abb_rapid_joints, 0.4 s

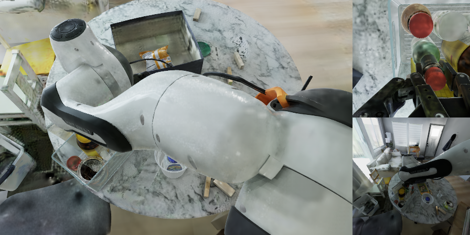R joints 45 36 -33 -92 22 123 -9, 654 215 159, -1 0 -100, -24 97 0, 33. Camera 255 295 848, 33 -31 -89, -64 -77 3
MoveAbsJ [45.4,35.7,-33.4,-92.2,22.3,122.9,-9.0], vmax, fine, tool0;
g_MoveTo 33.2;

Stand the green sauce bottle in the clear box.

MoveAbsJ [45.5,36.1,-33.6,-91.5,22.2,122.1,-8.7], vmax, fine, tool0;
g_MoveTo 45.6;
